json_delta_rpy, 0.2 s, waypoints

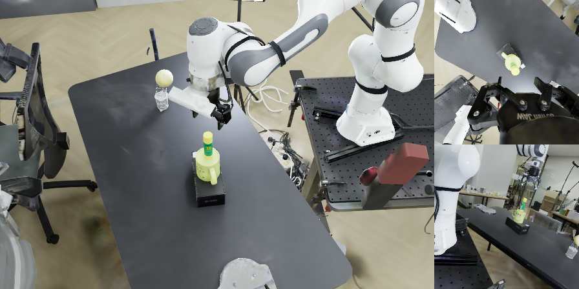R 593 167 350, -1 0 -100, 80 -60 0, 84. Camera 621 921 1206, -5 -61 -79, -100 7 0

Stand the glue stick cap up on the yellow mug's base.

{"done": true}
